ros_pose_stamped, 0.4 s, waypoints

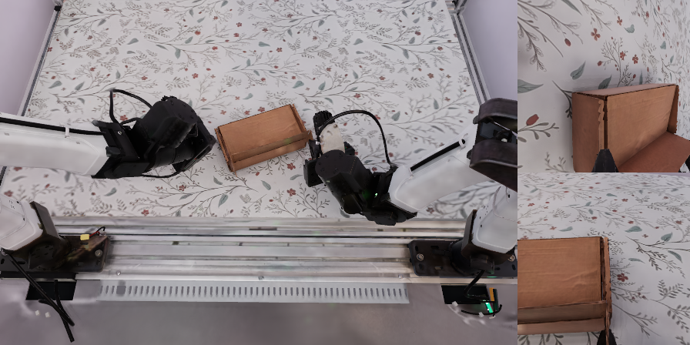R 235 -111 57, 86 32 -41, 34 -94 -1, 0. L 231 105 77, 56 -48 -67, 26 -67 70, 0. Camera -179 13 750, 45 -1 -90, 1 -100 2
right_pose: {position: {x: 0.2348, y: -0.1106, z: 0.0573}, orientation: {x: -0.826, y: -0.145, z: -0.535, w: 0.098}}
right_gripper: {position: 0.0002}
left_pose: {position: {x: 0.2313, y: 0.1046, z: 0.0769}, orientation: {x: 0.884, y: 0.236, z: 0.228, w: 0.334}}
left_gripper: {position: 0.0000}

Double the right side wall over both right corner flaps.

right_pose: {position: {x: 0.2333, y: -0.1138, z: 0.0560}, orientation: {x: -0.826, y: -0.147, z: -0.536, w: 0.093}}
right_gripper: {position: 0.0000}
left_pose: {position: {x: 0.2707, y: 0.0866, z: 0.0855}, orientation: {x: 0.883, y: 0.234, z: 0.227, w: 0.337}}
